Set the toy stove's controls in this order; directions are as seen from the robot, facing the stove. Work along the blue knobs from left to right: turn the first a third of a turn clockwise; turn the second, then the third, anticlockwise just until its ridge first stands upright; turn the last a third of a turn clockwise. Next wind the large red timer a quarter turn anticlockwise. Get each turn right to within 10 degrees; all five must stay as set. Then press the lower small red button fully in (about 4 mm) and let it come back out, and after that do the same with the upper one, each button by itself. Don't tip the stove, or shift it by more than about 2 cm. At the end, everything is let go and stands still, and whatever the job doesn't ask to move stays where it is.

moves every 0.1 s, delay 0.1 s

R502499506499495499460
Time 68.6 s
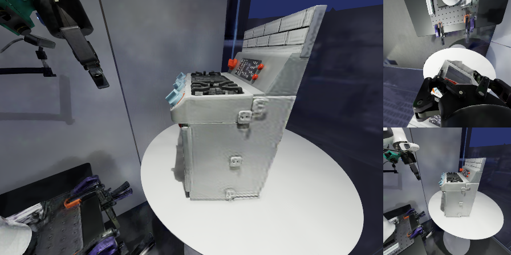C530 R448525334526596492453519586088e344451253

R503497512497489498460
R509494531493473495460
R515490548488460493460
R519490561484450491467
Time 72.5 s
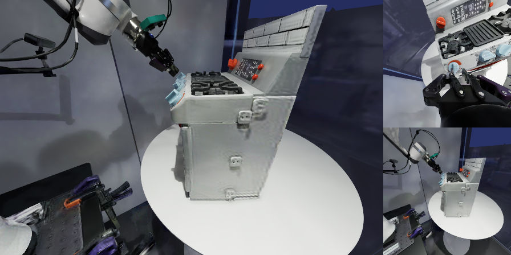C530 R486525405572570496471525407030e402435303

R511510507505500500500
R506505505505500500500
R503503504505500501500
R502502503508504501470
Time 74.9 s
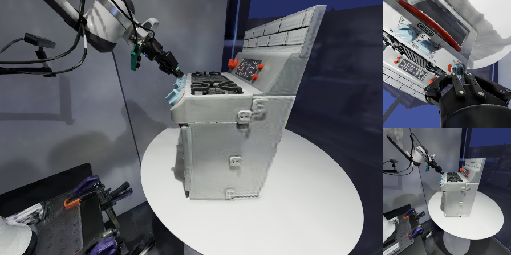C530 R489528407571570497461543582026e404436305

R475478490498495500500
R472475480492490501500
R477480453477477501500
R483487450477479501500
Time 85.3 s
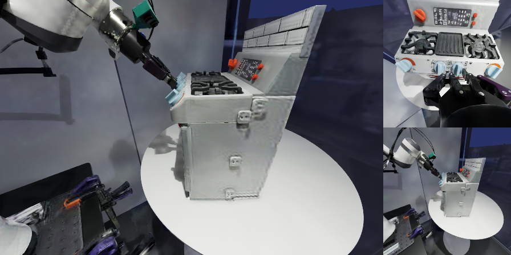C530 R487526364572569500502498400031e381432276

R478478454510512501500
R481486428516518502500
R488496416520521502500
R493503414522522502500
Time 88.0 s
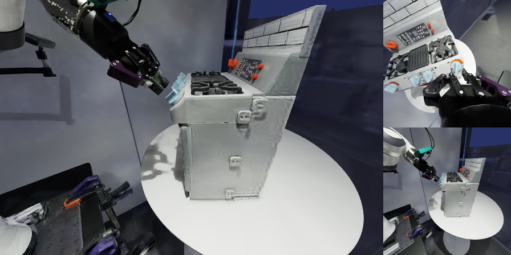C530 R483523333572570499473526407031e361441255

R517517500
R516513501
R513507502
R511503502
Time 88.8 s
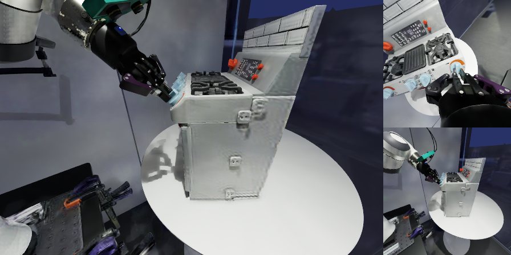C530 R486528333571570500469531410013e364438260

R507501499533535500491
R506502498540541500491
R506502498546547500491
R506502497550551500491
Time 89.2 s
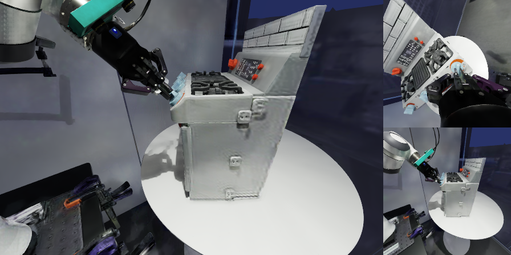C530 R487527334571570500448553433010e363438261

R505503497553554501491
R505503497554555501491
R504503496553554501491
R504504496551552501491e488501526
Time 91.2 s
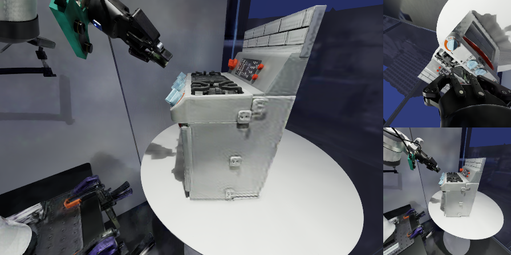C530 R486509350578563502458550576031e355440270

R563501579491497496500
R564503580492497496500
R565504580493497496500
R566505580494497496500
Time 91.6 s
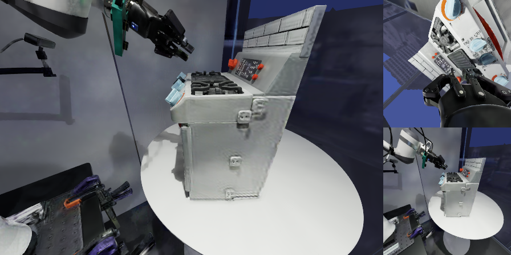C530 R501506369582558500458560568031e374433286

R567507580494497496500
R568510579495497496500
R566514572496498496500
R564517565497498497500
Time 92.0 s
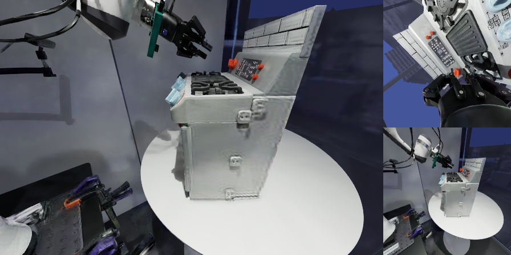C530 R518506388586552499459569560031e399433296

R551518549498499498500
R539517536
R523512524
R513505515
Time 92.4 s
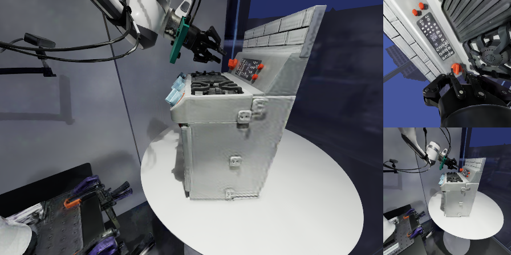C530 R532511399587550499459572556031e418439302

R506501510
R503499507
R501499506
R501500505
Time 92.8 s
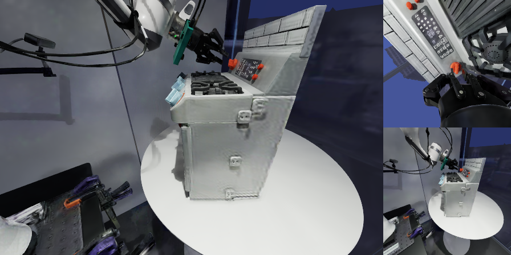C530 R534511401587550500459571557031e422441303

R501502505
R501502504
R501502502
hold
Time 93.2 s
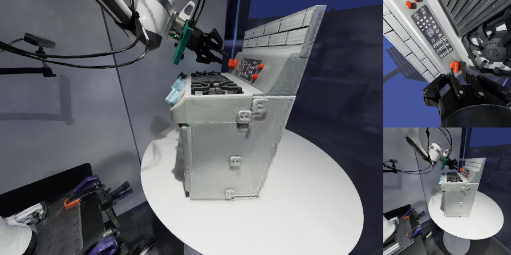C530 R534511403587550499460572557031e423441304

hold
hold
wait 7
R506503499
R512506499
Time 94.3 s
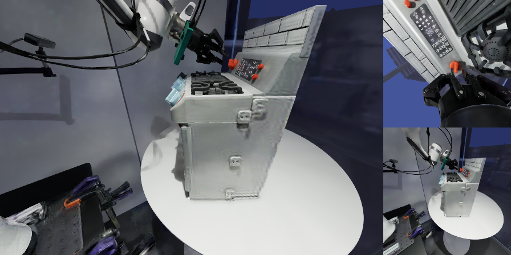C530 R534512403587550499460572557031e423442304

R517510500
R520513502
R518512504
R515511504
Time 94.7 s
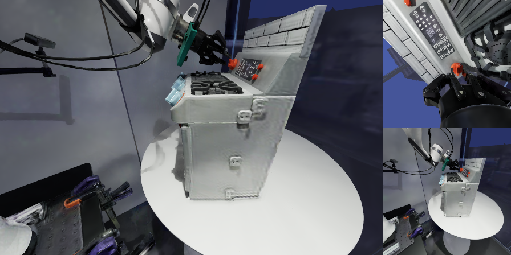C530 R538513402587549498460572556031e425443304

R511507505
R507505504
R504503504494496500470
R503502503488492500470
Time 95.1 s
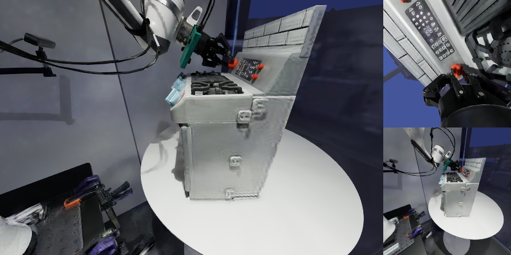C530 R540515402587549498460572556029e428444305

R503502503475485500474
R503502503464479500484
R504500502452472500489
R503500502444467500489
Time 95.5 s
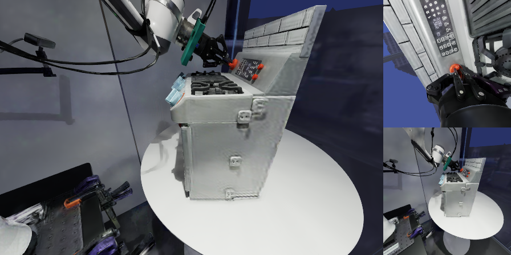C530 R540515402587549498454584529011e428444305

R503500502439464500489
R503501502439464501490
R503501502454474501490
R503502502458476502490
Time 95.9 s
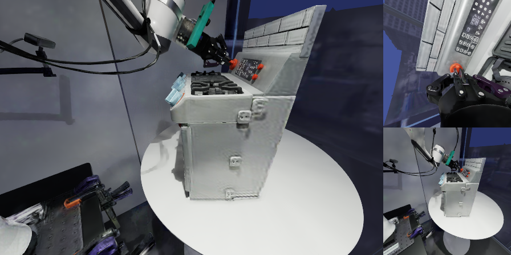C530 R540515402588548498455581461011e428444305

R503502502458476502490
R503502502463479502490
R503503502470483502490
R502503502482490502520
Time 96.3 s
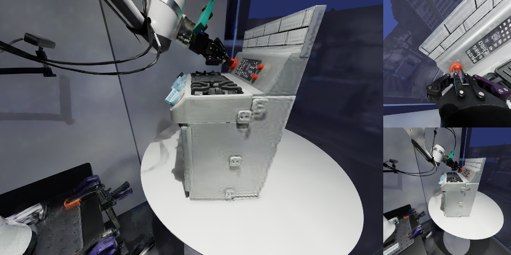C530 R540514402588547499469555423011e428445305

R501502502491495502520
R490496501497499502519
R478491502500500502509
R470487495498499502500
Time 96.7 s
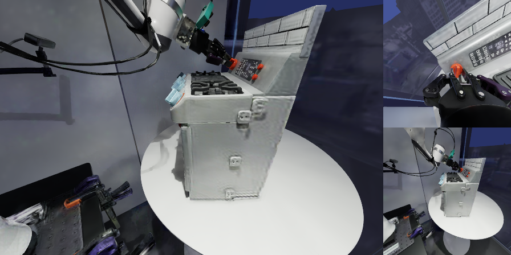C530 R540514402588548499475545415031e428444305

R465484485496499502500
R467487455491496502470
R470491429486493502470
R480498407483491503473
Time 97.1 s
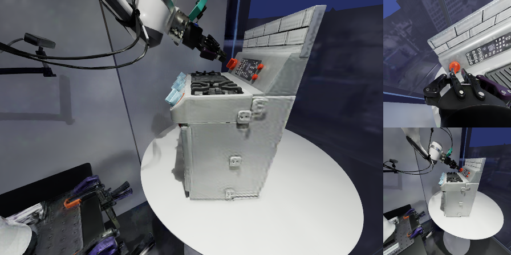C530 R533510400587548499477539411022e421441303

R487503394482489503484
R493507391481489503494
R495510393482489503500
R498512405483489503500
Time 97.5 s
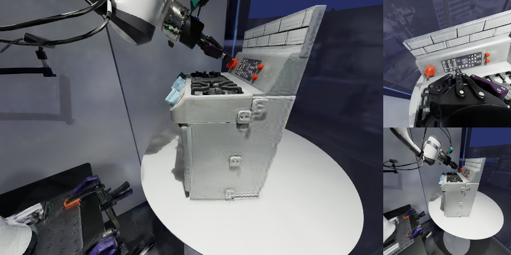C530 R533511372587550498487519403000e407434295

R500512418485489502500
R501511442489491502500
R501510463493493502500
R499506483498495501500
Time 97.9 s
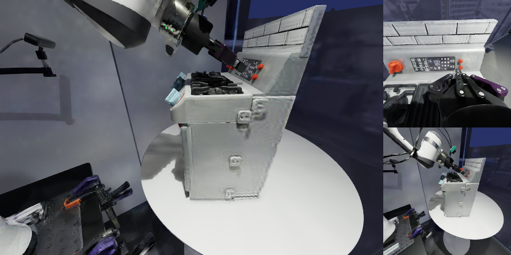C530 R535515348586551496495501400000e399432291

R497502495501497501500
R496500500502498501500
R495499501503499501500
R495499501503499501500
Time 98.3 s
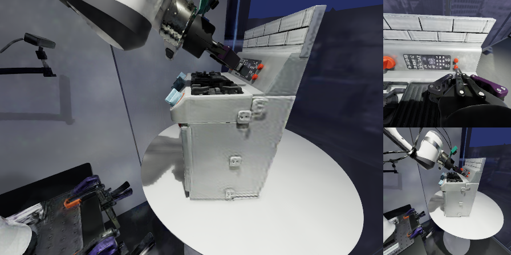C530 R536516345586551497497498400000e399432290

R495499501503499501500
R496499500503499501500
R497498499
R498498499
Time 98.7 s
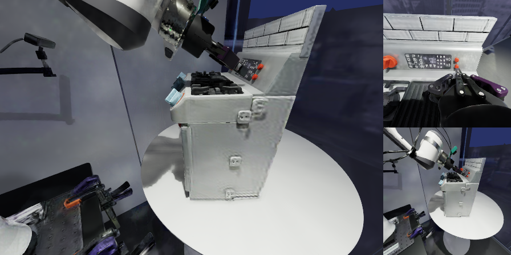C530 R535516345585552499499499400000e399432290

R498499501
R498500502
R499501502
hold
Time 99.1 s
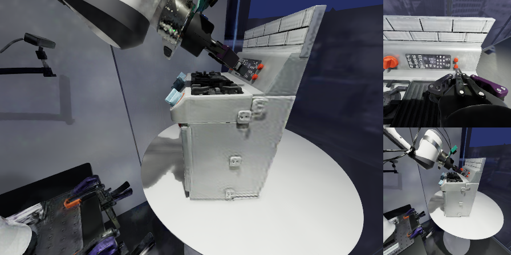C530 R535516345585552499499500400000e398432290

hold
hold
hold
hold
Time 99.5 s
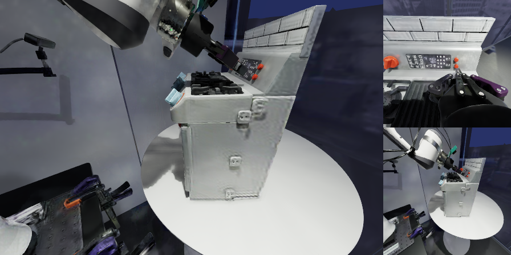C530 R534516345585552499499500400000e398432290

hold
R506503500
R511505500
R515506500
R519508501
R521507502
R522507503
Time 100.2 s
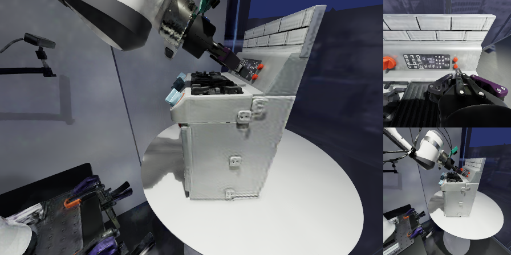C530 R536517344585553499498501400000e400432290

R520505503
R518504503
R515502502
R512501502
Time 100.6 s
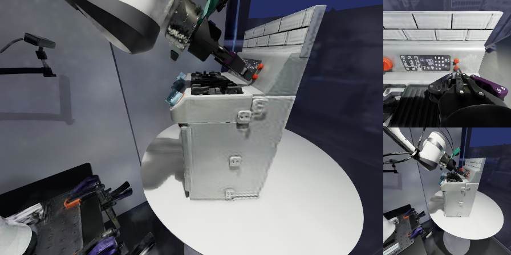C530 R539519344585553499498501400000e403433290

R510500501
R510499501
R509499501
R508500501
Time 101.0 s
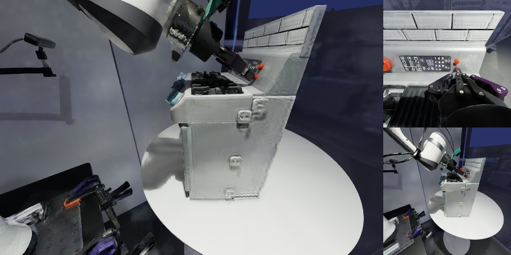C530 R540519344585553499499501400000e404433290

R507500501
R505500501
R503500501
R503500501
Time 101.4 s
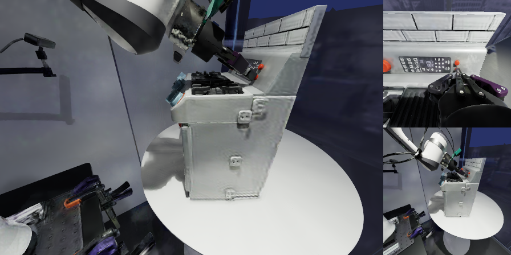C530 R541519345585552499499500400000e405433290

R503500501
R503500501
R503500501
R503500501
R503500501
R503500501
R503500501
R503500501
R495497501
R486493501
R481487501
R477481500
R486476499
R495475498
R502485498
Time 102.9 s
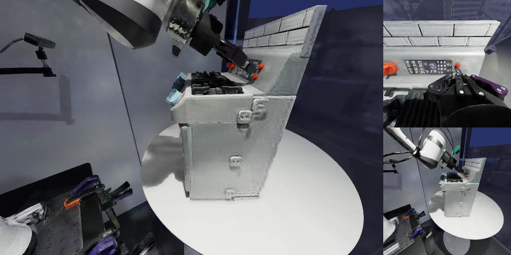C530 R540514346586551499498502400000e403432290

R508494497
R509502496
R510506496
R507506498
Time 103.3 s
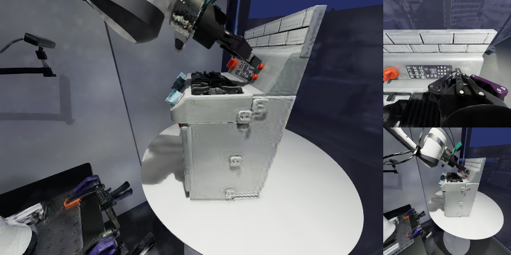C530 R543512346586551499498502400000e403433290

R505504499
R502503498
R501503498
R501503498
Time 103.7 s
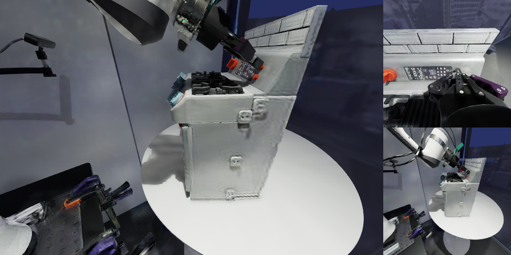C530 R544512346586551499497502400000e405433290

R501503498
R501503498
R501503498
R501503498
R501503498
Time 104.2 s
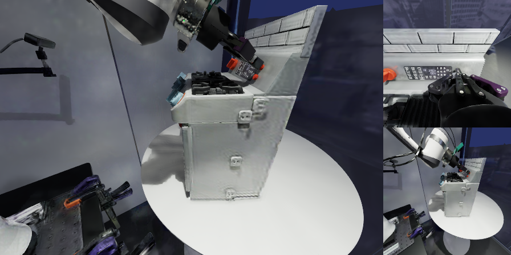C530 R544512346586551499498501400000e405433290

R501503498
R501503498
R501503498
R501503498
R501503498
R496501498
R491498498
R476490498500500501540
R462481498500500501540
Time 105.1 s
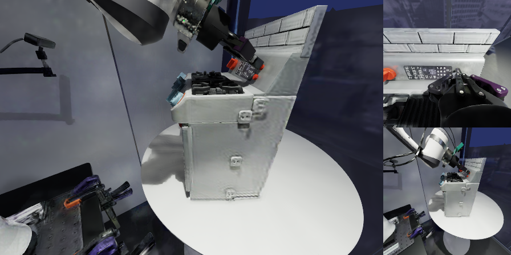C530 R544512346586551499498500400002e404433290

R448470498500500501540
R438462497500499500540
R437459495500499500540
R439461492500500500540
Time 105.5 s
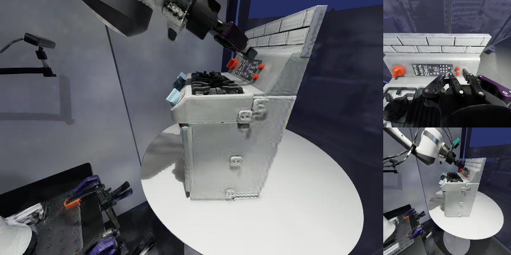C530 R536505348585552499499500400038e396432289

R450470490500500500540
R460480489500501500535
R471491489500501500525
R479498490500501501515
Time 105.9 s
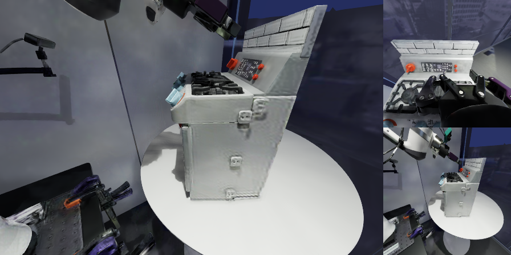C530 R526496348586551500499500400077e382432287

R484501492500501501506
R486501493
R486501495
R486500495
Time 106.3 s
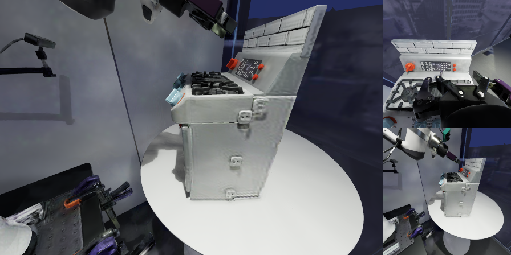C530 R525496347586551499499500400088e380432286

R487499495
R490498496
R494498497
R498500499
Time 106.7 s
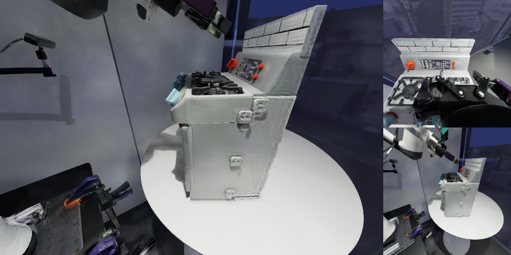C530 R521495346586552499498500400088e377432285

hold
R503501501
R503501502
R503501502
R503501502
R503501502
R503501502
R503500502
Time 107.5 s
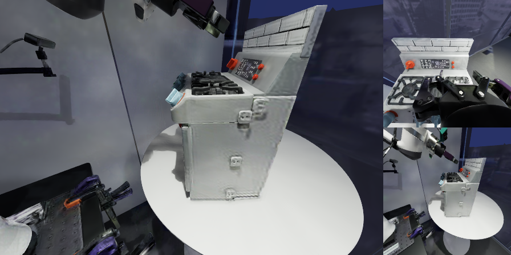C530 R520495345586552498498500400088e376432285

R503499502
R503499502
R502499502
hold
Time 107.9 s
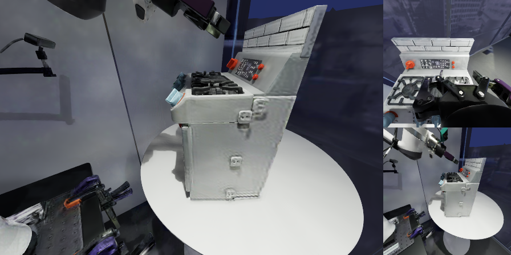C530 R521496345585552499498500400088e376432285

hold
hold
hold
hold
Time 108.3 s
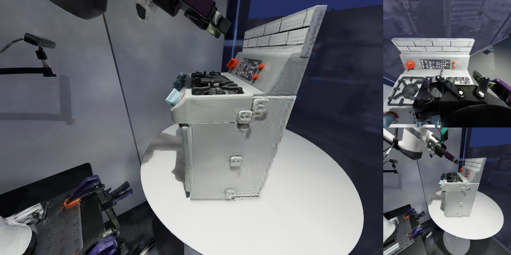C530 R521496346585552499498500400088e377432285

hold
hold
hold
hold
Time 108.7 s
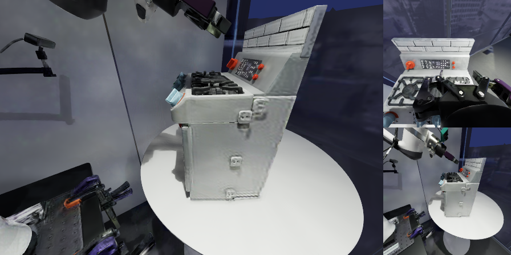C530 R521496346585552499498500400088e377432285

hold
hold
hold
hold
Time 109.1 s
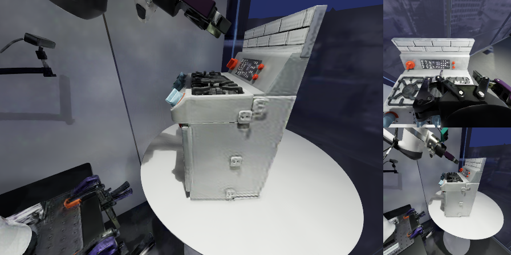C530 R521496346585552499498500400088e377432285

hold
hold
